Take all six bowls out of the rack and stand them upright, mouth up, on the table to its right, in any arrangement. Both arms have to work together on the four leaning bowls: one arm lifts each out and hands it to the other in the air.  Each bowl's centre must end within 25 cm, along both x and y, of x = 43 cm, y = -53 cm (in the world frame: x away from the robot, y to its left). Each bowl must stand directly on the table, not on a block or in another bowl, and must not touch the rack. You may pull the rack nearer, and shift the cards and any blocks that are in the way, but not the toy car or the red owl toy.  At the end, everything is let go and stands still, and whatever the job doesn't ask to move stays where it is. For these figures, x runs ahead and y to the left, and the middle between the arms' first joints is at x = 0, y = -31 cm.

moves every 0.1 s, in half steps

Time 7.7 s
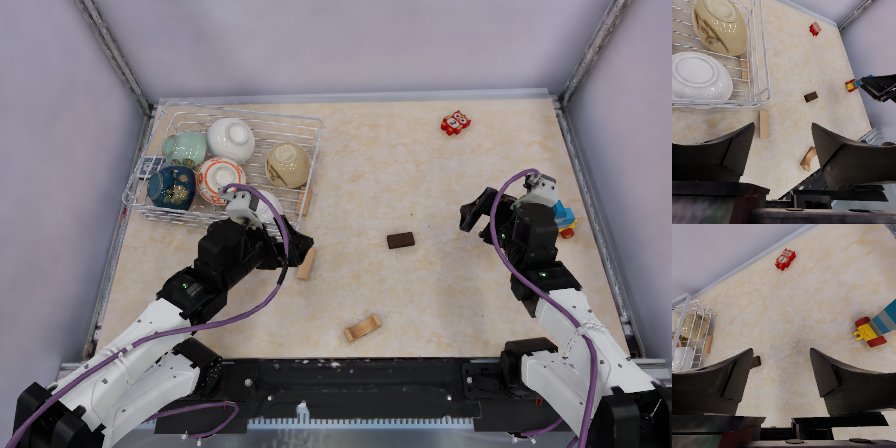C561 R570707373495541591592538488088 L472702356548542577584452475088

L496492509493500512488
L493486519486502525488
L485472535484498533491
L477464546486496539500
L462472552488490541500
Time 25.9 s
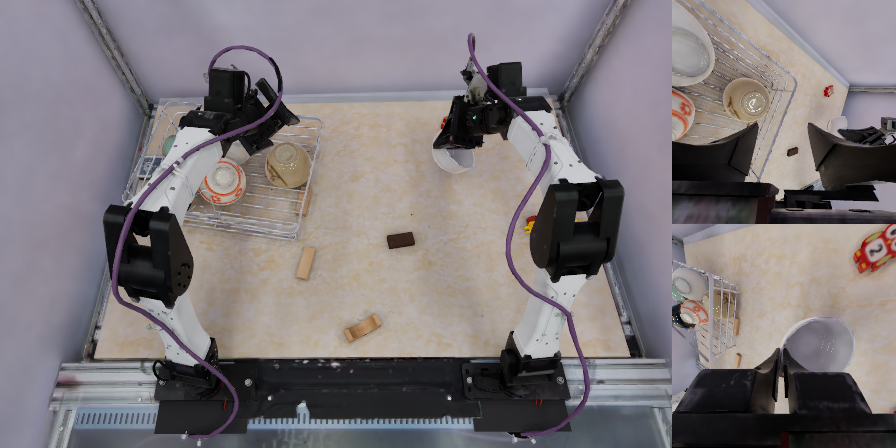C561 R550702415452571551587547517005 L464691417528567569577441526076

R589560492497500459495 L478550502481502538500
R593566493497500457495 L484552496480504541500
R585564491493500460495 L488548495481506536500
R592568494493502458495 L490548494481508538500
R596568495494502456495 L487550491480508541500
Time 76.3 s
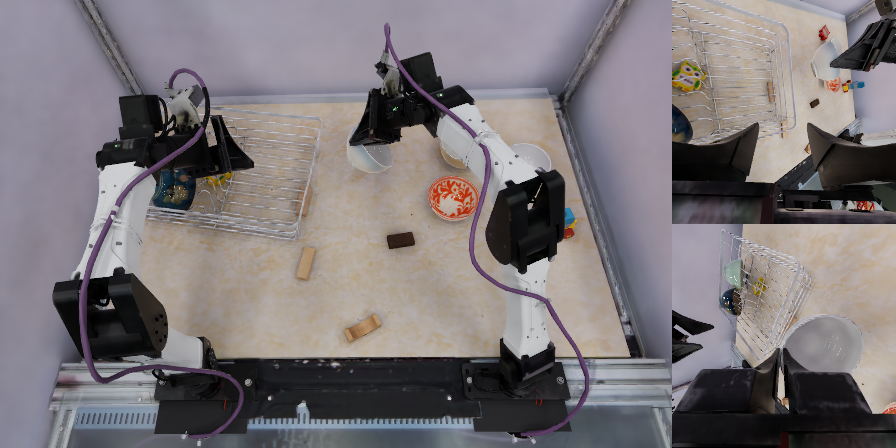C561 R502693410430562535571564529005 L444680386555561557582448476073

R538566519513498455495 L430542455486536539500
R540564518513498455495 L424542458487536537500
R542564518513498455495 L421540461487538537500
R542562518512498453495 L418540466489538536500
R543560519514498453495 L415538471492540538500
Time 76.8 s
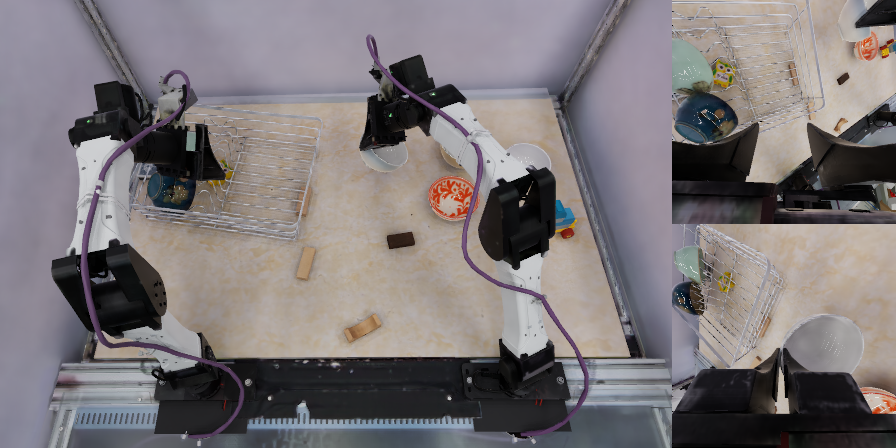C561 R507700413444572540582545535005 L431683384551572547585465461073

R545558521514498453495 L414540474495542535500
R546556518512496453495 L411540479495542535500
R548554518512496453495 L409540485498542532500
R547552520511496456495 L411540491498542532500
R541542514508498462495 L436534486496534524500
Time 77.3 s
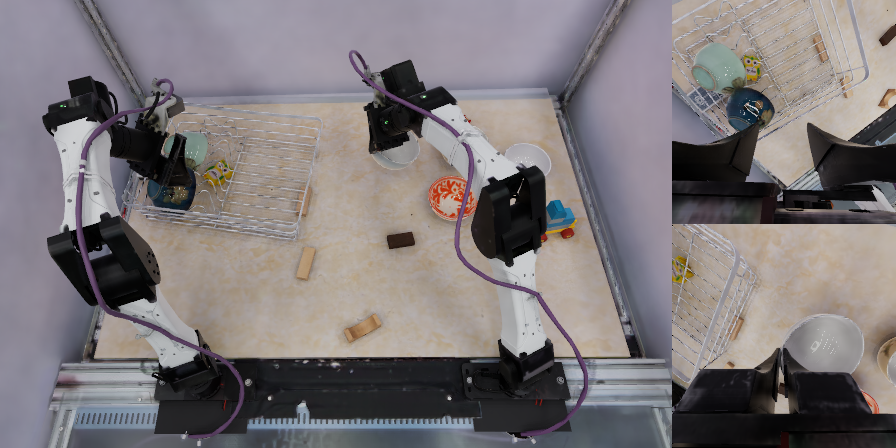C561 R512708417459579545588522541005 L413688387545580540579485441073

R539542512507498465495 L437536488496534522500
R539542512507498465495 L435538489498534521500
R534538511506498467495 L439532490496530518500
R535546513506498467495 L433542489494530516500
R535552513506498467495 L435544491494532516500
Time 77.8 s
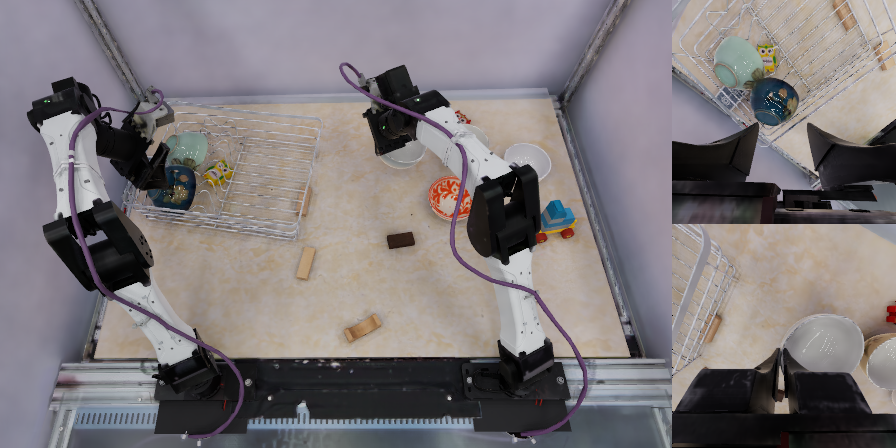C561 R517713419471583548589506544005 L399693390540584536566500425073

R532546512506498469495 L449540487493526512500
R529552509505498472495 L457544485490524509500
R526558503502500477495 L466542482489522507500
R525566499500500477495 L470540488489522505500
R526568495497502480495 L476536482486516502500
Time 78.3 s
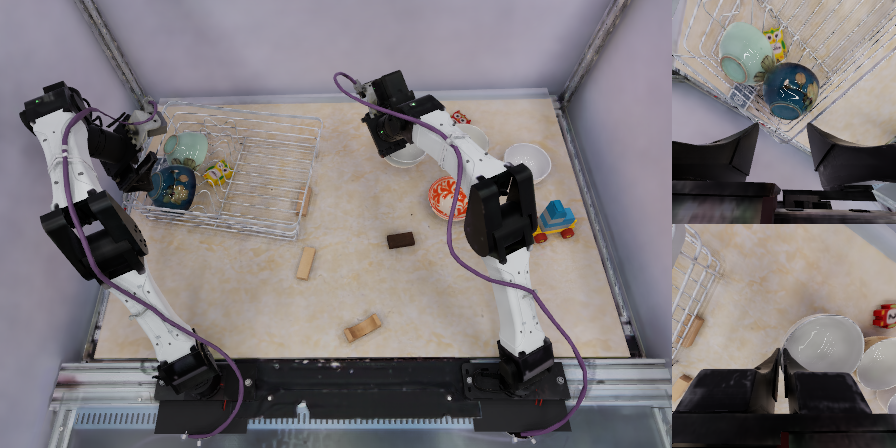C561 R518716421477583551589497546005 L391698393538586533555507417073

R525568493495502481495 L488536480485514500500
R523562492496502485495 L499534475482510496500
R523556492496502485495 L506532476482510496500
R522556490496502485495 L506532478482508495500
R522550490496502486495 L509534479482508495500
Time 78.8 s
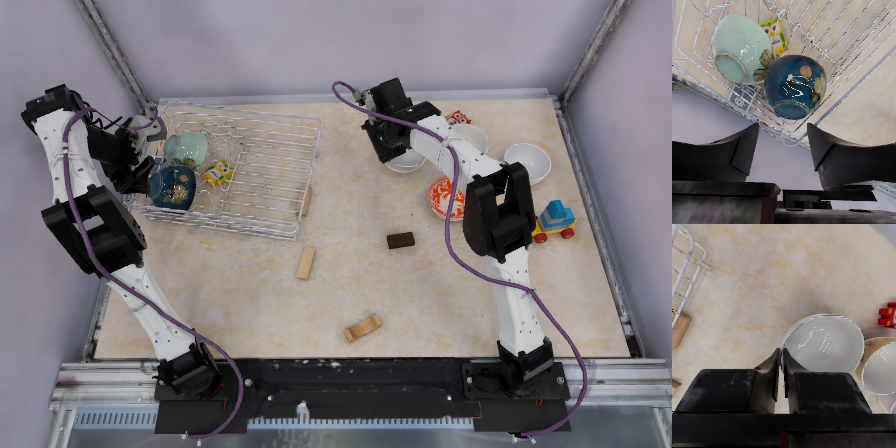C561 R519722421479584550588494547005 L388702395539588529548507413073

R520552490496502486495 L511532478482508495500
R522552488496502486495 L512532476482508495500
R520544490496502486495 L512524474484504494500
R520540490496502486495 L511518472484502494500
R520534490496502486495 L511514472484500494500
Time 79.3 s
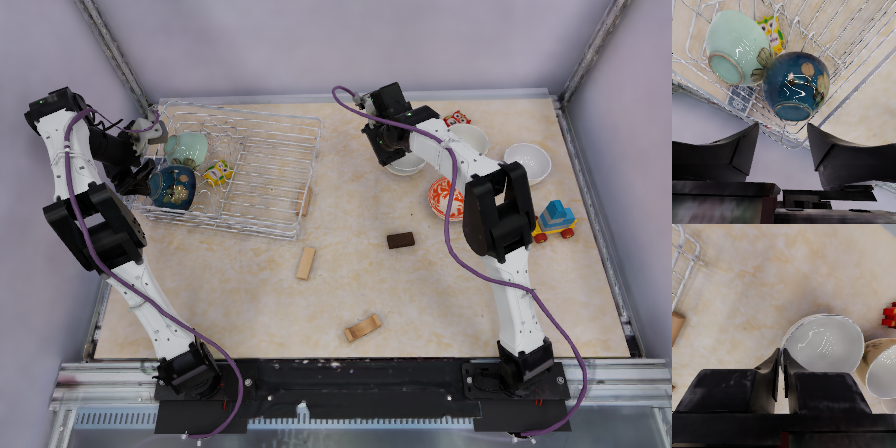C561 R520724420479584550588494547005 L387705395540588526545506411073

R520534490496502486495 L513514472484500494500
R520534490497504488495 L511514472484500494500
R520534490497504488495 L513516472484500494500
R518532491495502489495 L510514475486500494500
R513522494496502493495 L507512481489500497500
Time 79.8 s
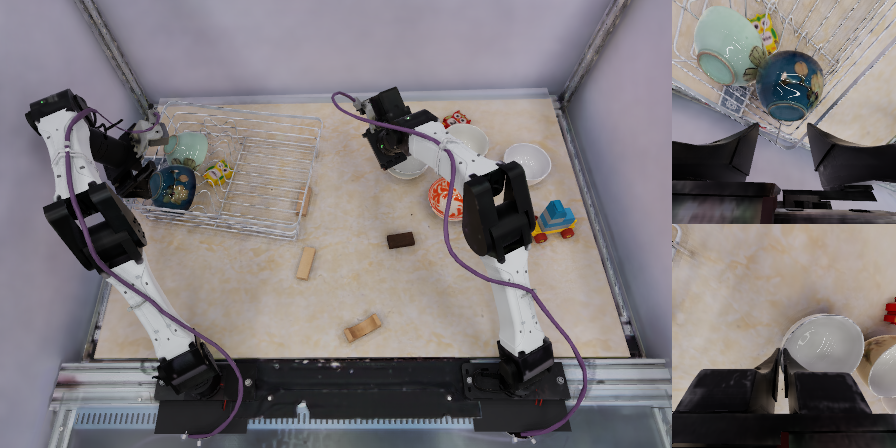C561 R521727419483585549588491546005 L388706393541588522545501411073

R506510498 L505508488493500498500
R503504497 L505504495
L501502498
hold
hold
hold
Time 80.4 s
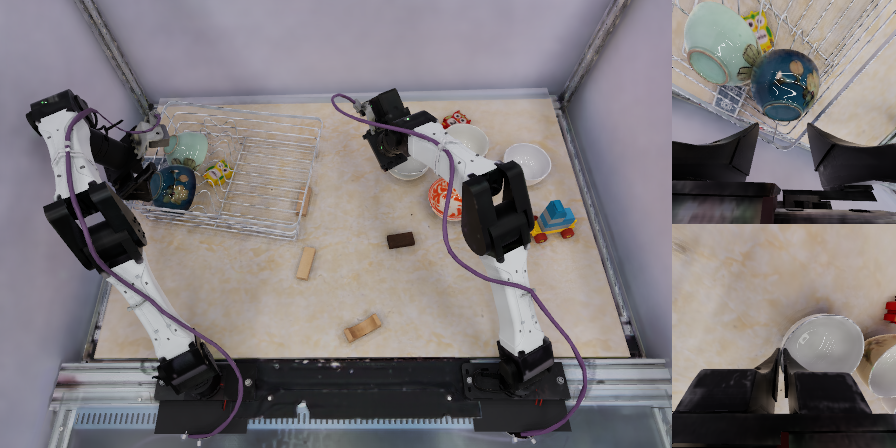C561 R522728419484586549588490546005 L389706392542589520545499411073

R501500498500500500535 L507506504505510496500
R501500498500500500535 L515510508509518494500
R501500498498500501530 L522518511508522492500
L527522515506520490500
R497498497 L526518514503514489500
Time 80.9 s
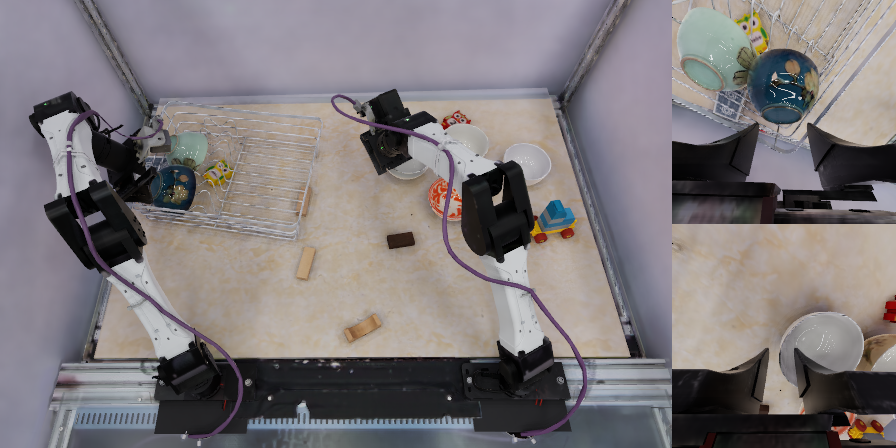C561 R522729419485586549588489546039 L389709392544588518538500407073

R497498497 L524512512503508489500
R498486494 L521500509504504491500
R500474492498500501500 L517494508506502492500
R503456487496500499500 L517494508506502492490
R504438484496500499500 L517494508506502492490
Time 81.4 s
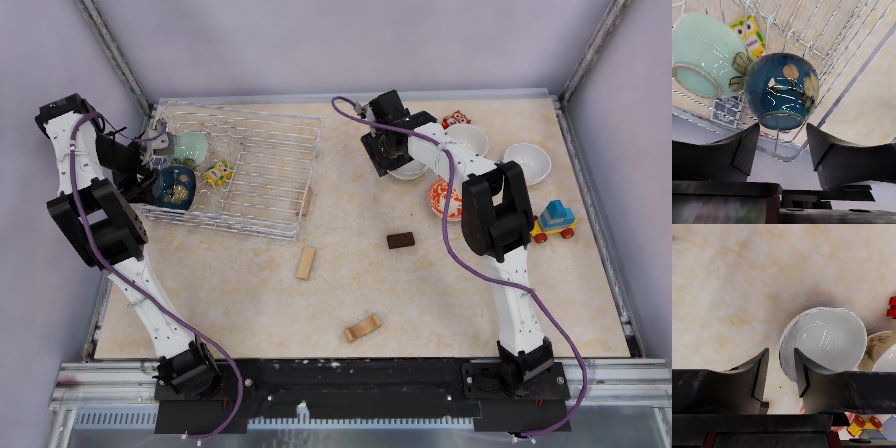C561 R523729418486587547588489546039 L390711393546587516536499407068

R500412484497500503500 L513492509505502495485
R497396482 L512492505505502495492
R486384479498502515500 L511490503503500495460
R475372478499502525500 L509490504503500495460
R476390482501504525500 L507490504503500495460
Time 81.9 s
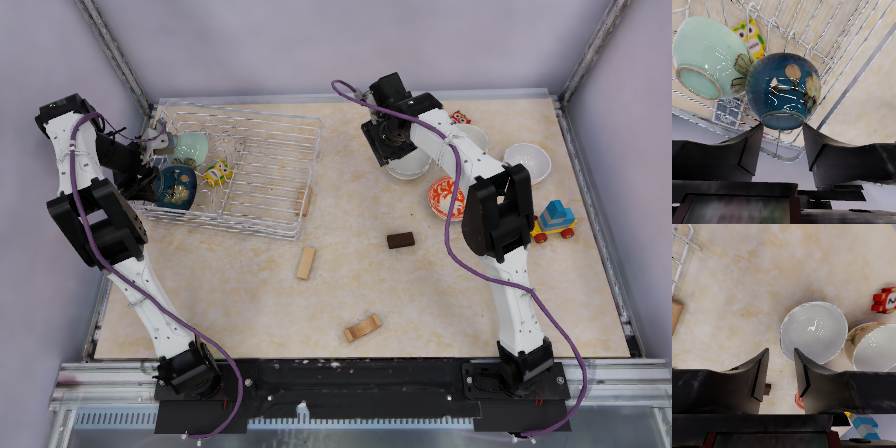C561 R522716417485588545588492546039 L391711393547587517535500406060

R473394478500504529500 L507490502503500495460
R472400474496506532500 L505488503
R466400474496506538500 L502488501
R464394475497506542500 L501486502
R464396475496506545500 L499472502504494501490
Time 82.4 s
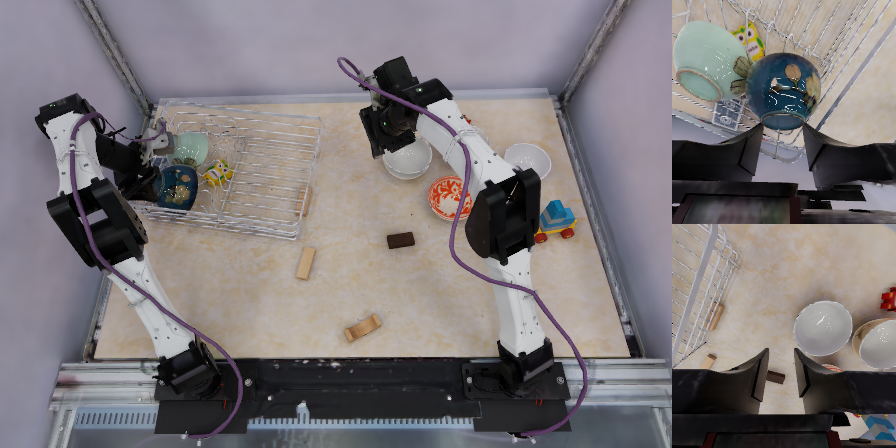C561 R518707414474587543590505544039 L391710393548586517534499406060

R465394478496506545500 L497458503507490502490
R464398483498506546500 L496428499512482505490
R469404484496508545500 L495400497517474508490
R482420488497506536500 L496400499517478510490
R486426494499506534500 L492382508529480515490
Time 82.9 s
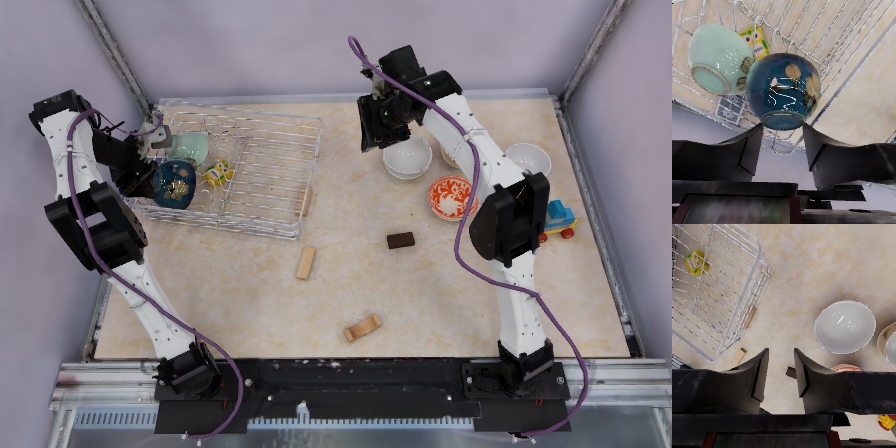C561 R511697410458582539588526540039 L392704392546586522541501409060

R489430497499506534500 L491380519535484522490
R487430499501506533500 L486386526537486523490
R485426500500506537500 L502390539545498529490
R484426500500506539500 L518400551551508534490
R484432500497506542500 L532414556551516536490
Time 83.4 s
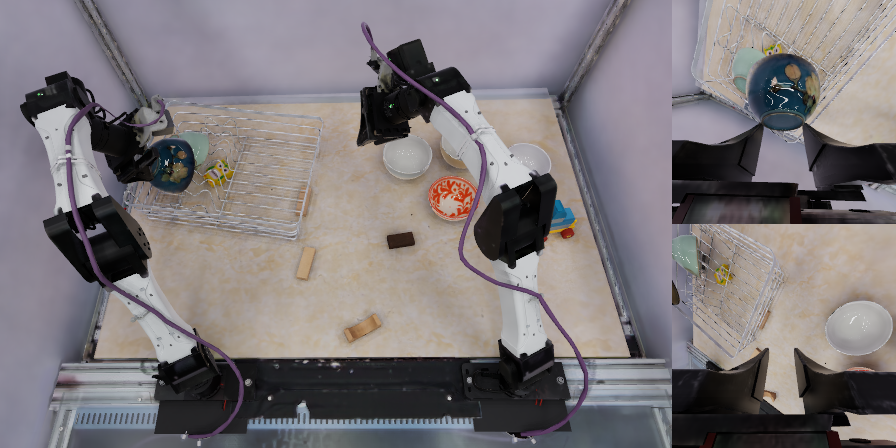C561 R509692410448576538585539536039 L397690395539585536539520410060

R483438498495506543500 L536424555549518536490
R485442500494504545500 L530430556552518538490
R485442500494504545500 L523434556554518539490
R487442499494502545500 L523432554557518541490
R487438499494502545500 L525424555559518542490
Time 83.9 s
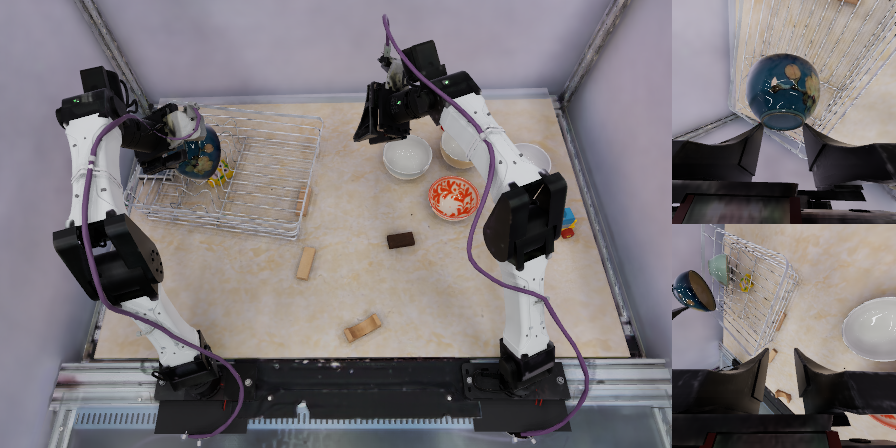C561 R507689409436568536577557529039 L411686400537581546521541411060

R489438497494500545500 L528420557561518541490
R491440496494500545500 L532416556562518539490
R495438495494500545500 L533416551564518538490
R495436495494498545500 L533414547566516536490
R496432495494498545500 L539410543570516535490
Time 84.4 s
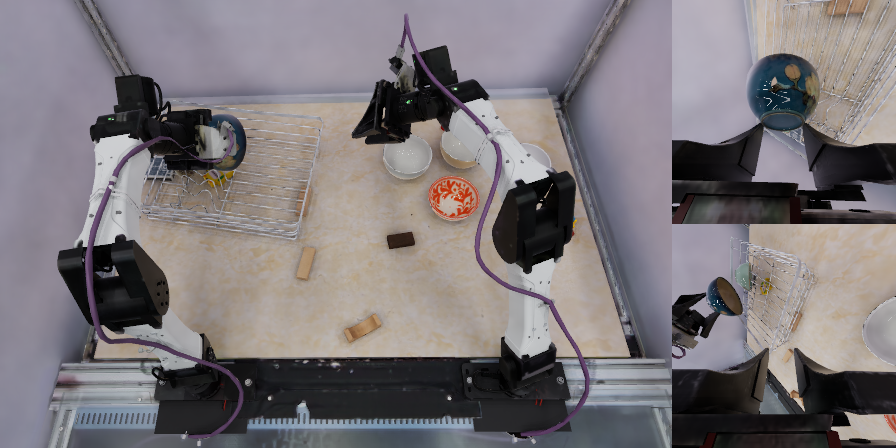C561 R505687409424557532564574521039 L425683402538574556498561421060

R496428493494498545500 L543404542573514532490
R497426488494496545500 L546400539576514527490
R499422488494494545500 L548396539577514525490
R501418487494494545500 L551392534578512520490
R503416487495492543500 L553390529579512516490
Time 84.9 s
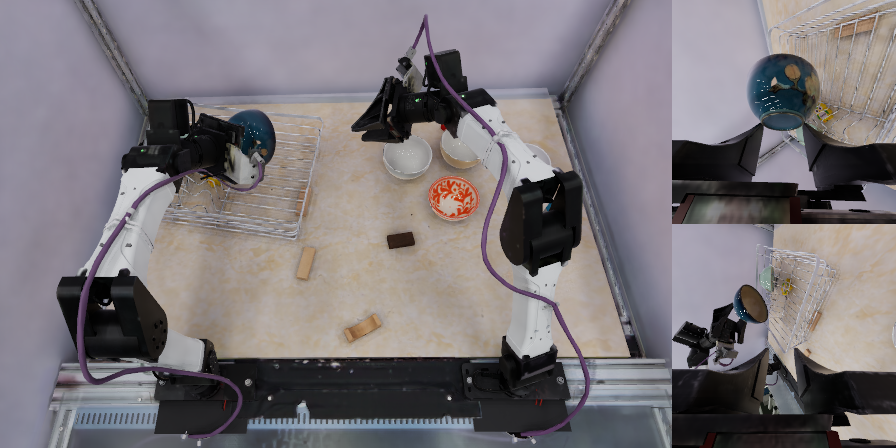C561 R505682409414543529548587513039 L441681401545562565480577440060

R505426486497494534500 L531394531568504513490
R504424484499492534500 L532392527568504506490
R507424481497490534500 L535390524569504502490
R507430481498490530500 L532400518562502500490
R511430480498490530500 L544398509561506494490
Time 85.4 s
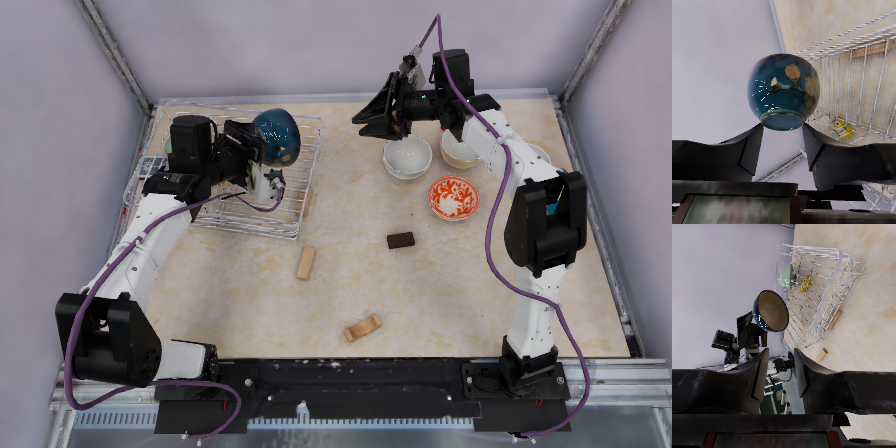C561 R504676408408531526534594509039 L453679399553550569473587458060

R513428478495490528500 L548394508561508488490
R512430476497490528500 L545396506558506486490
R515426477495488528500 L556404501552512480490
R516426475495488528500 L562408500549514474490
R517432477496488524500 L552410502545510473490
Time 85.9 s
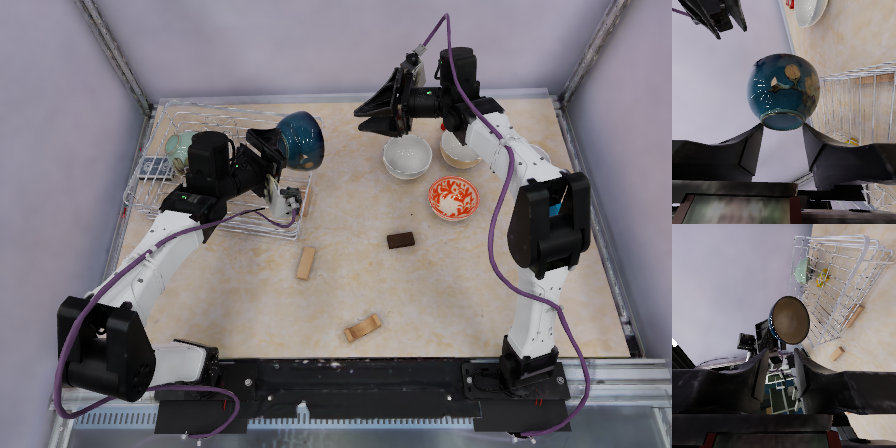C561 R504671406405521522523597504039 L465679396563539567473592471060

R518436474496488522500 L553416496542512472490
R518436474498486521500 L547412498540510471490
R517440472499486519500 L543414497538508471490
R516446475500488515500 L528412503535504476490
R517450477501490512500 L522412504535502478490
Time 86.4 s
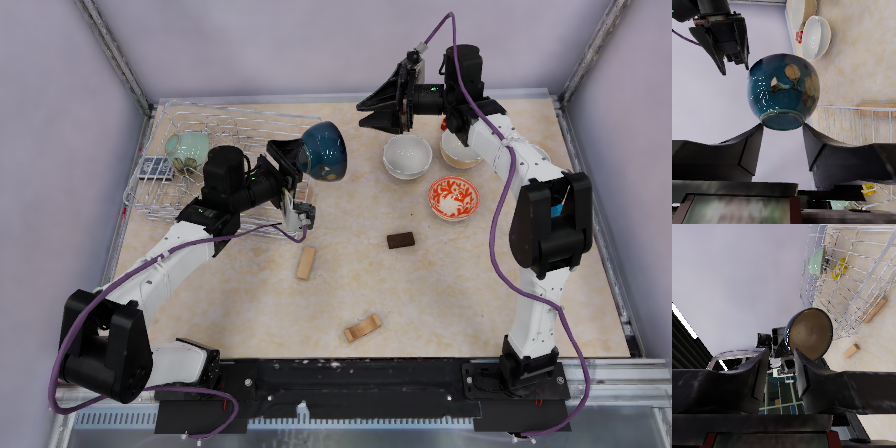C561 R505665404402513516513599500039 L477680390576529559480596478060

R517454477501492512500 L515416508534498478490
R519454478501492512500 L514422506532498481490
R519456480503492510500 L512426507530498481490
R518458483503492510500 L507424511530496481490
R518460483502492508500 L505426511530494481490
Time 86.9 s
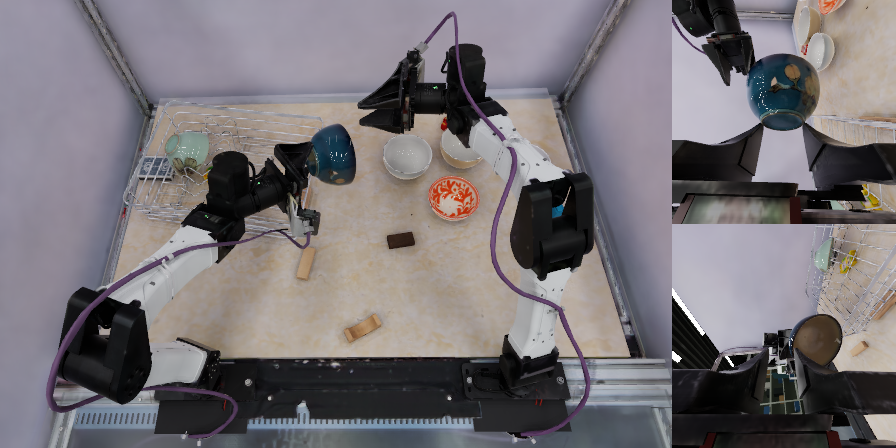C561 R505663403401510514509600497039 L481680388580524555483597482060

R516460483504494507500 L505428511528494482490
R516462483504494507500 L505430511526494482490
R516464483504494507500 L502430514527494484490
R517466485506494507500 L496430518527492484490
R517468485505496505500 L491432521525490487490
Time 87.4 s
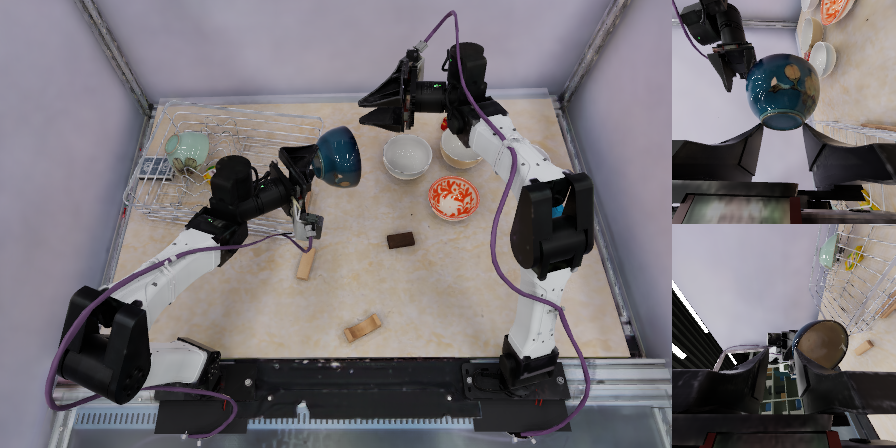C561 R505661403401508512507600497039 L484679386582521553485598484060

R517470485505496505500 L489434522525488487490
R517472487505496505500 L490434523524488487490
R515474488505496503500 L490434523524488487490
R510482491 L489438522524488489490
R503494495 L489442520522490490490
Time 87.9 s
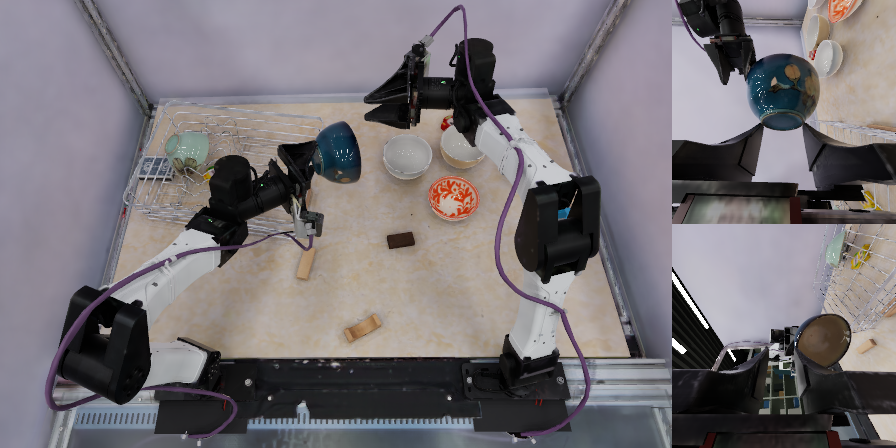C561 R508657401401505511505600499039 L484677387582517555488598487060

L490450517519490493490
R497506503 L493460512515494494490
R497506503 L496470509512496497490
R497506503 L497476505508498498490
R497506503 L499484502
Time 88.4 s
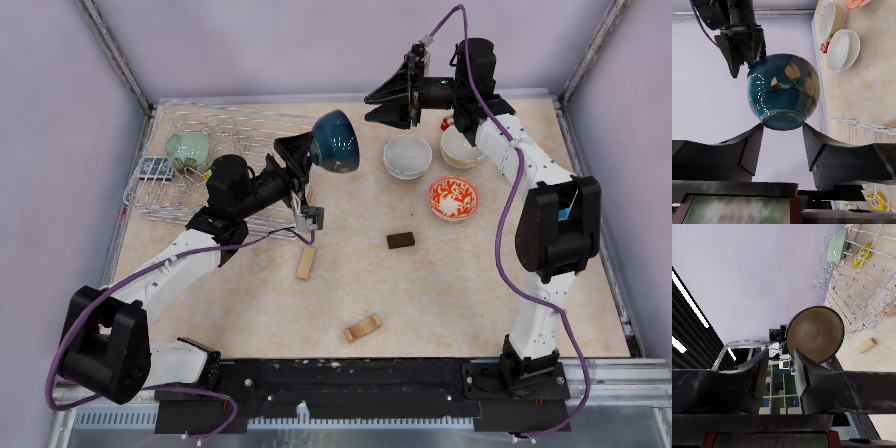C561 R508657400401505510505600499039 L483673389580512558491599493060

R497504505 L501488502
R497504505 L500490500
R499502504 L500490500
R497502505 L500494500
R497500505
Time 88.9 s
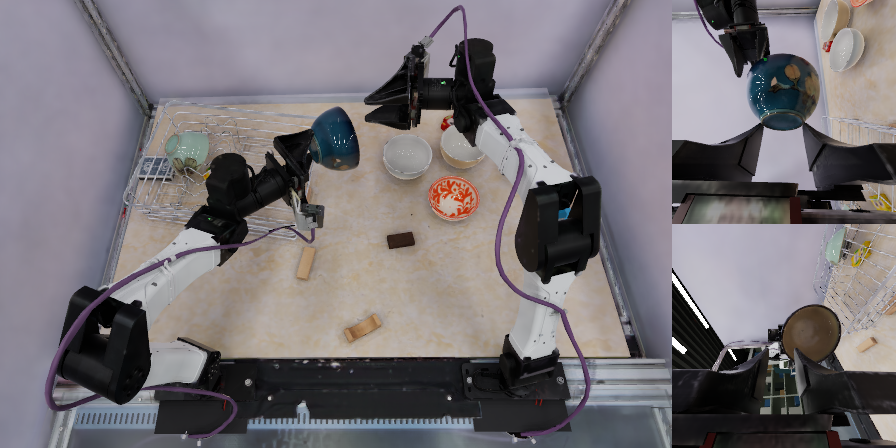C561 R508657400401506510506600498039 L483671389580511559491599494060

R499500504
R499500504
R499502504
R499502504
R499504502
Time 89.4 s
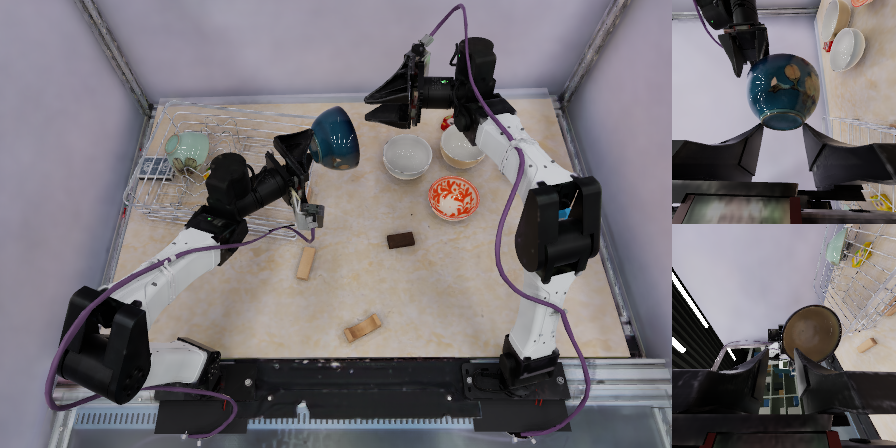C561 R508656400401505510505600499039 L483671389580511559491599494060

R499504502
R499506502
R499506502
R499506502
R499506502
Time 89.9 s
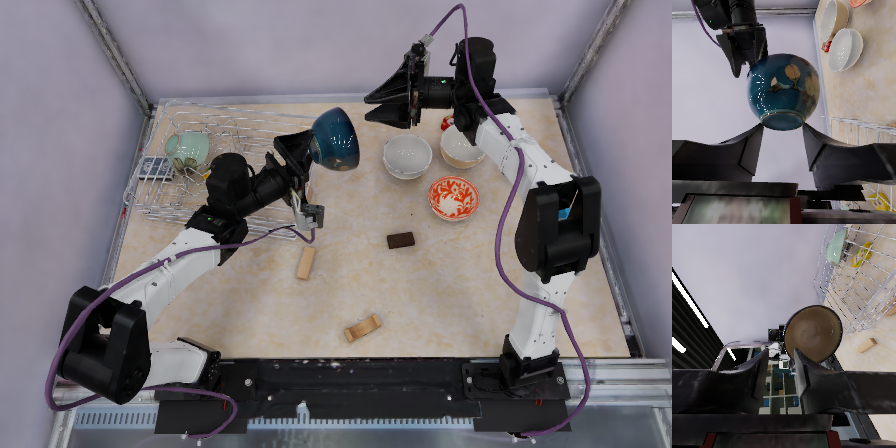C561 R508657401401505510505600499039 L483672389580511559491599493060

R499504502
hold
hold
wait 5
R481500497501502502500
R459500495
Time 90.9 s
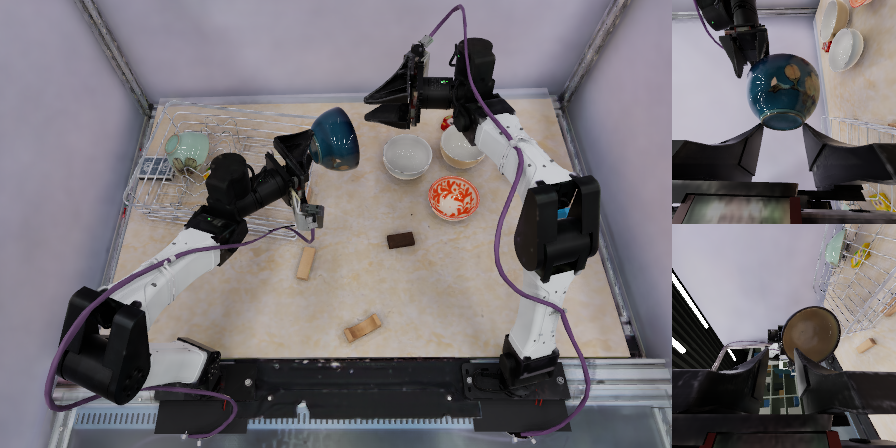C561 R507657401401505511505600500039 L483671389580511559491599493060

R441504489
R424508479
R430512478494500502500
R441516483494500502500
R465518495492502502461
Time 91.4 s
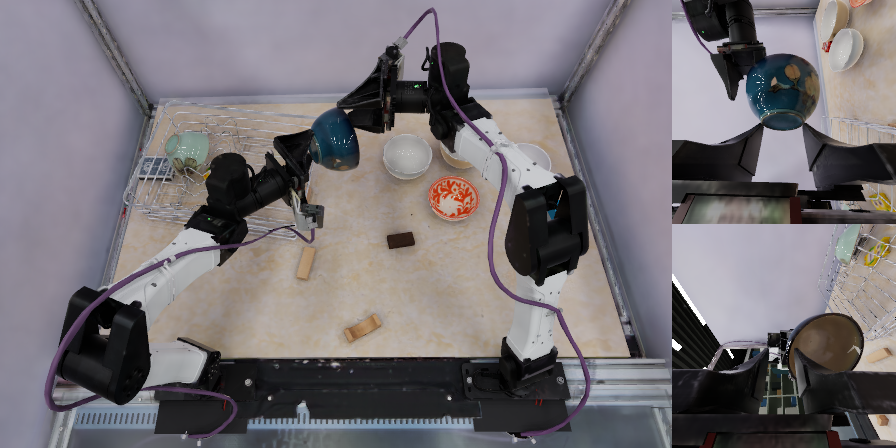C561 R495655397400504509504600502039 L483671389580511559491599493060

R484522502492504500461
R495522504491504498474
R496516501496504499495 L501514498
R496516501496504499495 L501514498
R496516501496504499495 L501512498
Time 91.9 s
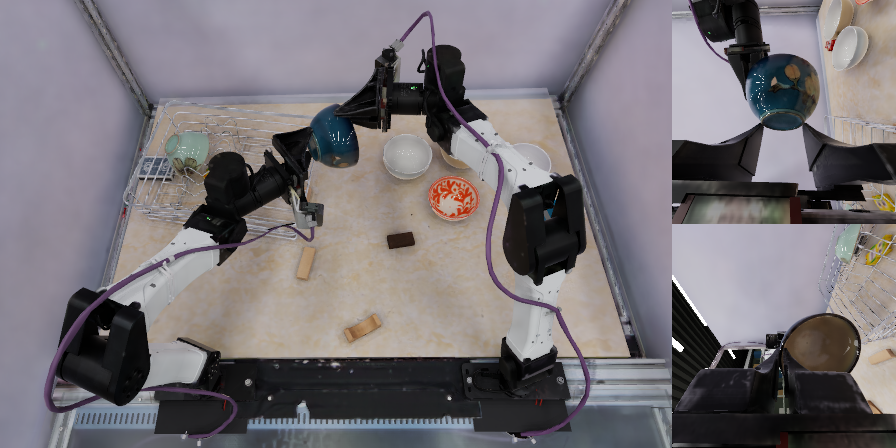C561 R494657397400504509504600500005 L483670390580510559491599495060

R496514501 L501512498498502501514
R498512501 L504508499498502501510
R498508501 L504506499500502500510
L502508499
R499496498 L502504499
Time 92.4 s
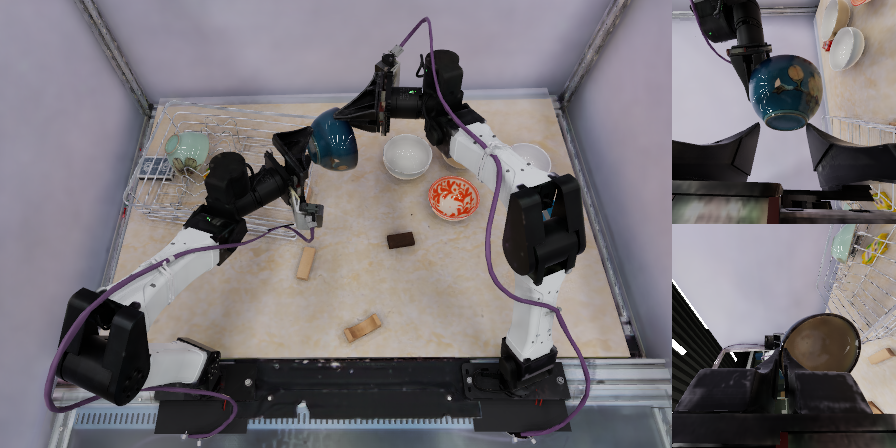C561 R493659397401504510504600498005 L483671389580511559491599494070

R499496498 L502504499
R502516491506506490495 L483510507495498504500
R504538482511512478495 L465516516489494507500
R511560470516514469495 L447524533483488513500
R520570466520516459495 L432522554481480520500
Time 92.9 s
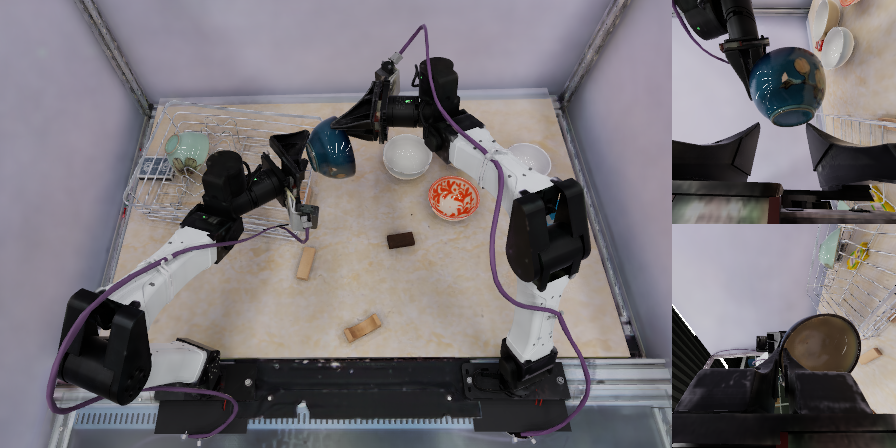C561 R492666395402514517514599501005 L479672391579515559488599490070

R524562467517510464495 L433518560479478520500
R530540457522506465495 L435552559465478524500
R531518446527500468495 L431584558453476527500
R528502445528496474495 L431590552453476527500
R530498444528494474495 L423586552452474528500
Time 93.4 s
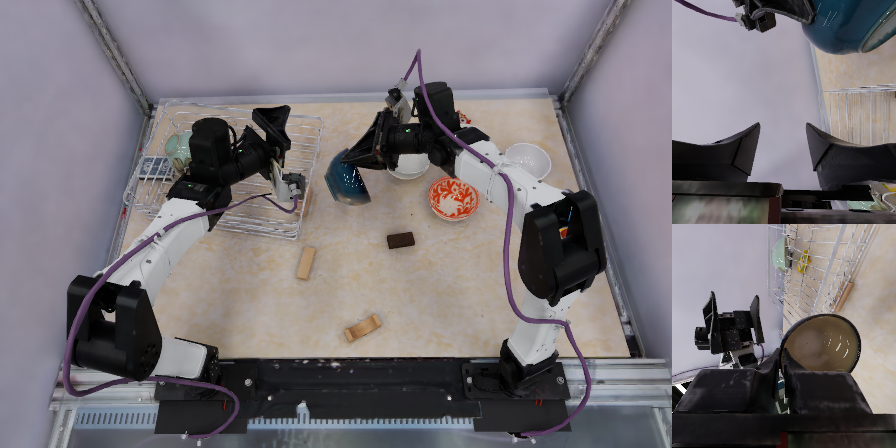C561 R497682389411538525540591506005 L470671403571527565480596482070

R533504445526494472495 L416584550452472528500
R531504452522494475495 L422576542455472527500
R532506452522494475495 L415582538453472527500
R534506456524494473495 L409588531450472528500
R529500461521494480495 L416580525453474525500
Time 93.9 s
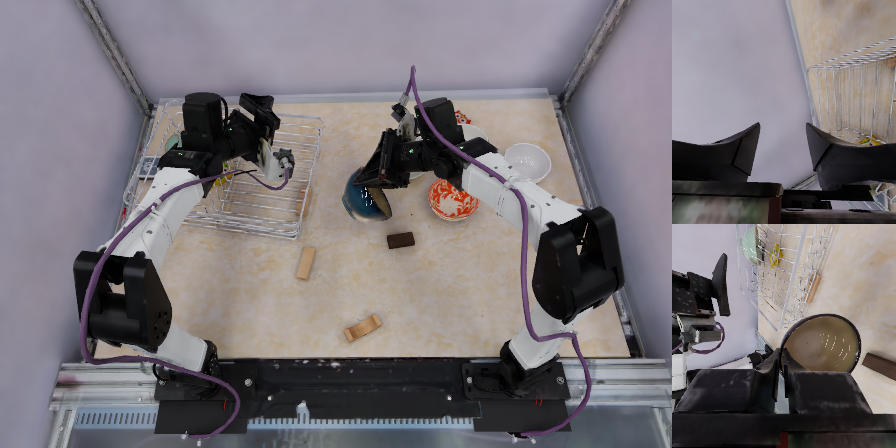C561 R504691382421554529560579514005 L459676413560543567473590466070

R529502461521494478495 L406582519451474526500
R531506461522496475495 L403586510450474528500
R526502466519496478495 L412578505453478525500
R529502463520494476495 L403580502451476526500
R534504466520494474495 L400582492447476527500
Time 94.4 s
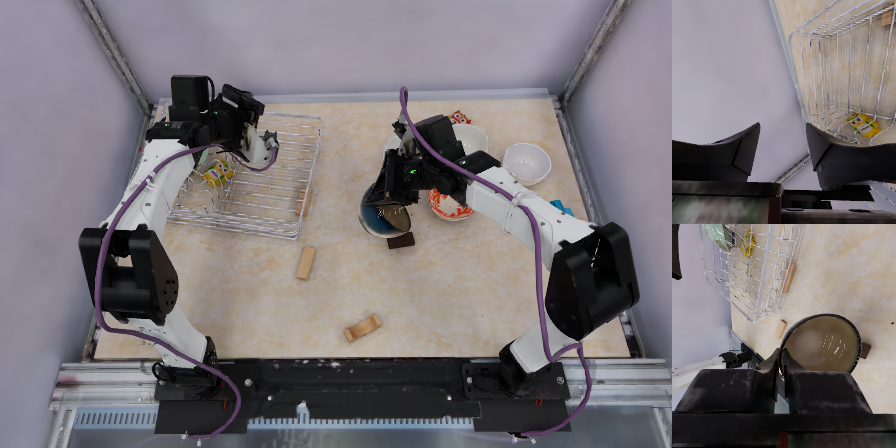C561 R509697375432565533573565521005 L447680420549557565469582452070

R529500471519494478495 L409574487452478523500
R535506468518494476495 L404574481451476524500
R539508469520494474495 L398576474447476525500
R532504475517494479495 L410568475452480521500
R538504473517494477495 L401566471452476523500
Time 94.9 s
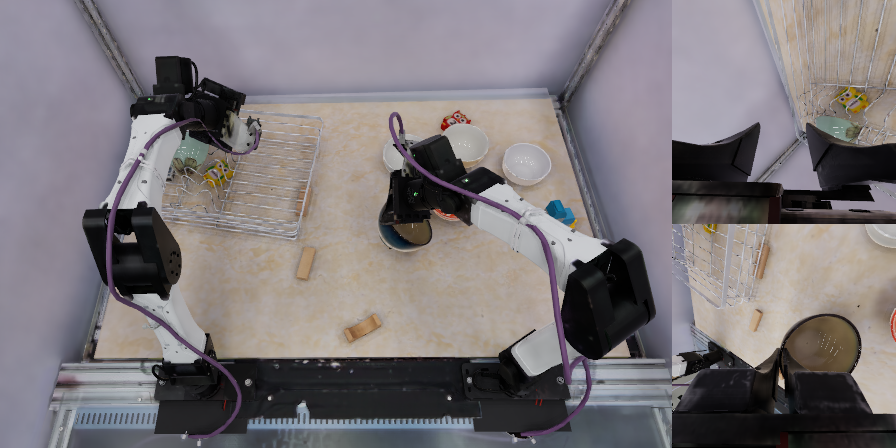C561 R517705368447576538585545528005 L432685424535572560467570436070

R541504476518494474495 L396568462451474524500
R535502478517494479495 L409558463454476521500
R541504476516492475495 L401558465454474523500
R546506477517492471495 L396562462452472523500
R537502484517492477495 L412558460456476520500
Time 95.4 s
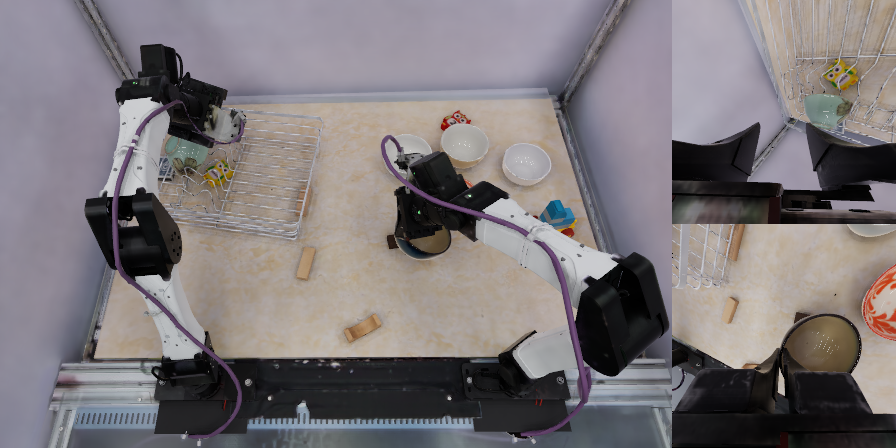C561 R526710363461582542590525535005 L418687427521581555469559425070

R544508480515492473495 L405562457456474520500
R551512480516492469495 L400564453454474521500
R539506485514494475495 L418554456460478519500
R543512484515492473495 L411560456460476519500
R544516486515492473495 L412566451458474520500
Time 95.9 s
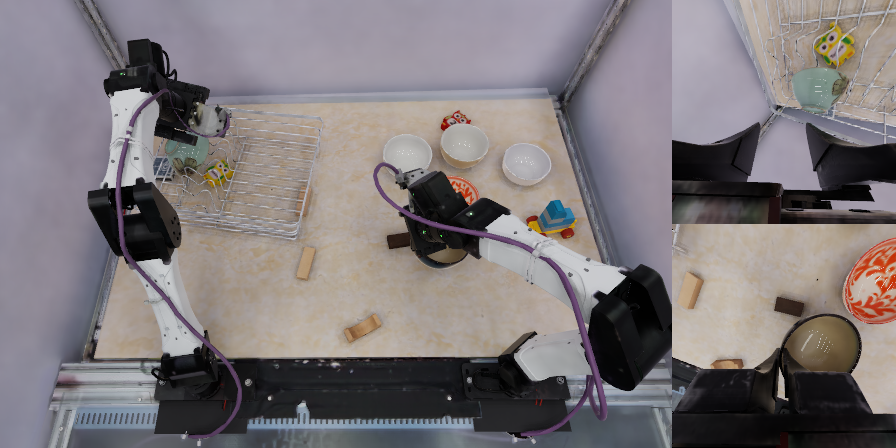C561 R534715358475586546591505541005 L405691428509587548474549417070

R535512492515494479495 L427556453463478516500
R531516494514494484495 L428562455461480515500
R525514499513494488495 L436568449460482513500
R522518498513494488495 L440564454462482512500
R512508505512496492495 L450562447463484510500
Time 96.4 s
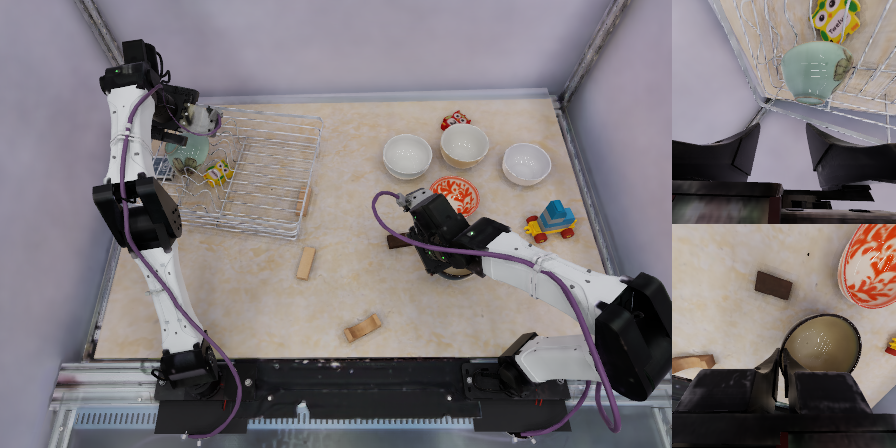C561 R541722353485587547589491545005 L396696430501590543477542412070

R503502510512498497495 L463558448465488509500
R497500513511500501495 L476554449467492507500
R497502513509500504495 L482552451469494506500
R499502511507500504495 L485556452468494505500
R496502509507500504495 L485556452468494505500
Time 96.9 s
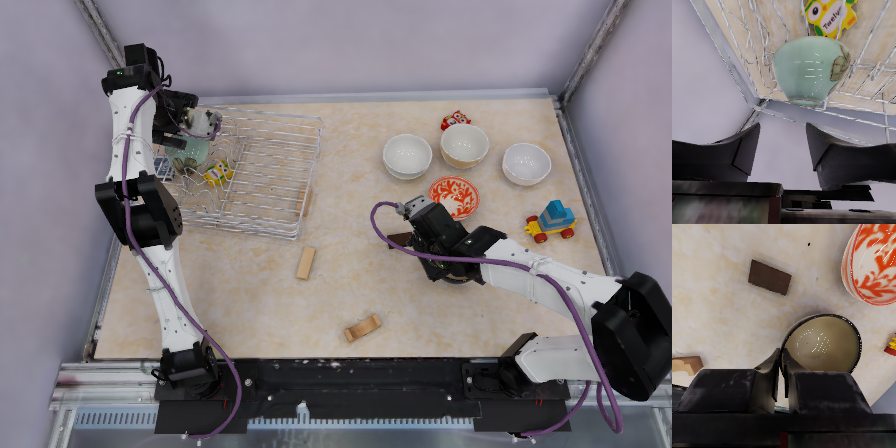C561 R543726352488587548588487546005 L394701429498592539478538410070

R497500511507500504495 L487556454468494505500
R498504507 L487556454468496505500
R499506504502500501495 L489552453469496506500
R499504502 L489542453471496506500
R500504500 L489534453472496505500
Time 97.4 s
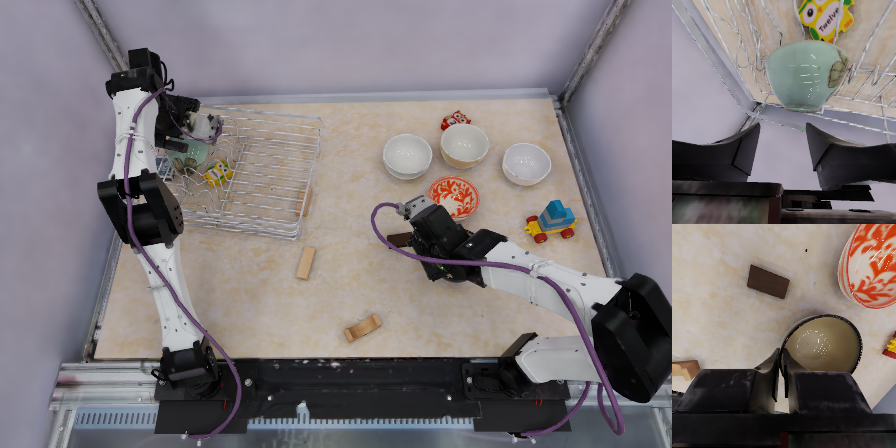C561 R543727353487585551588486546005 L393705430498593536478535409070

R500504500 L487532452472496505500
R500504500 L487532452474496505500
R499504498 L487532452474496505500
R499504498 L489532451474496505500
R499504498 L491532453474496505500
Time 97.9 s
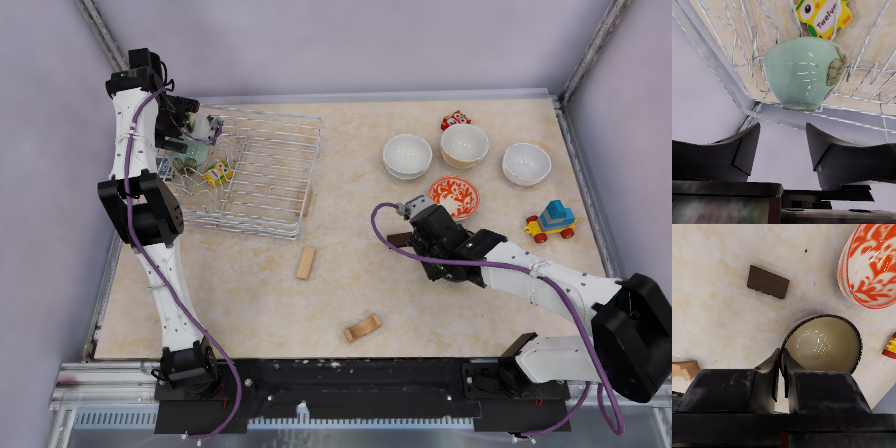C561 R543727353487585551588485546005 L392705429496594535478533408070

R499504498 L497532457476498502500
R499504498 L499528465479498499500
R499504498 L501520473485498498500
R498504499 L504508484491500498500
R497504497 L503492495
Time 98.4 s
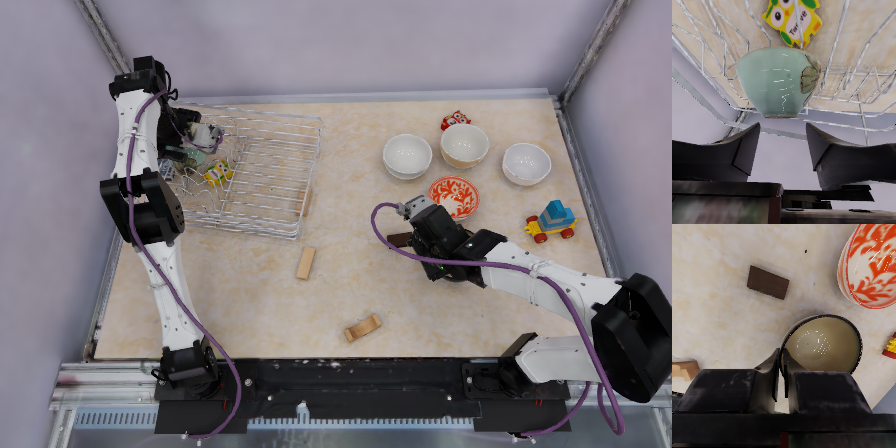C561 R543727353487585551588485546005 L392710423495597523479522405070

R497504497 L501488502
R498504499 L500486506
L500488508506500500500
R499504498 L500492506
R497504497 L501494504
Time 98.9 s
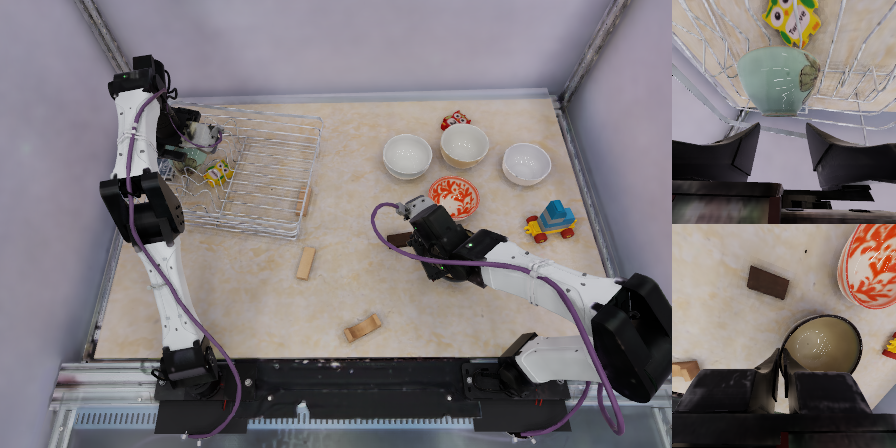C561 R543727353487585551588485546005 L392709423495597524479522405070

R497504497 L501494504
R499504496 L501496504
L501496502
hold
R499502498 L501496498
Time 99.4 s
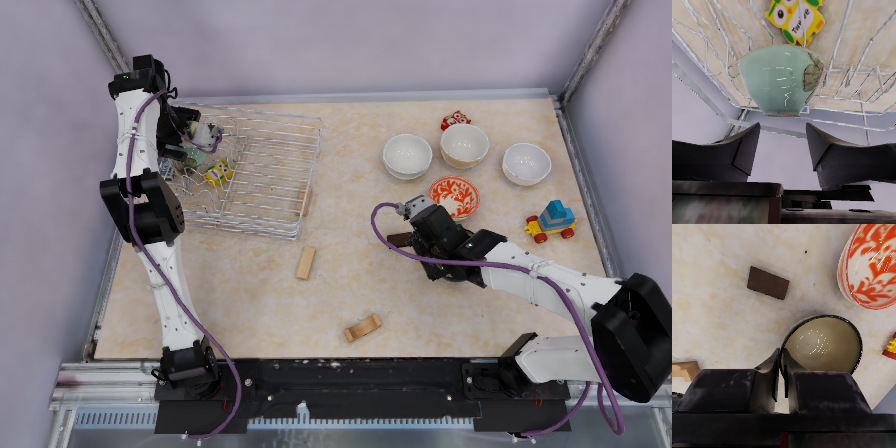C561 R543727353487585552588485546005 L392709424495597525479523405070

L501496498
L501494498
L502488499
L502486499
L502486499
